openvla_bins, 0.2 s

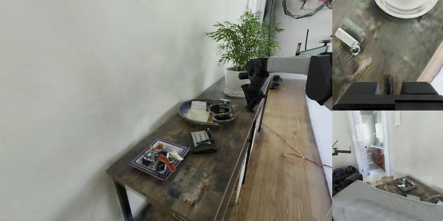R 433 -11 841, 5 61 79, 100 -8 -1, 7. Camera 393, -7 -90 -43

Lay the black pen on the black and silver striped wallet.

128 128 128 128 128 128 0
